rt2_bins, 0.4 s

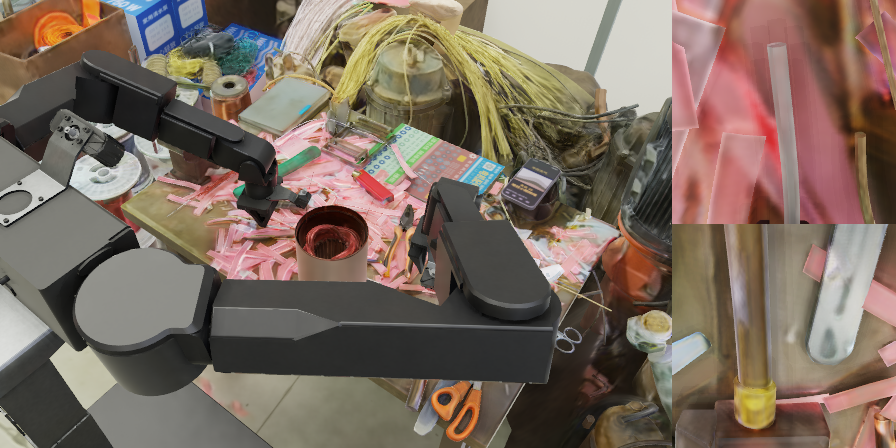R 441 -326 144, -1 0 -100, -26 97 1, 58. L 426 80 19, -2 0 -100, -92 -38 2, 8. Camera -156 -570 930, 54 42 -73, 61 -79 0

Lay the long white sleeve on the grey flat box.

0 128 128 128 128 128 128 106 165 135 164 132 114 123 255
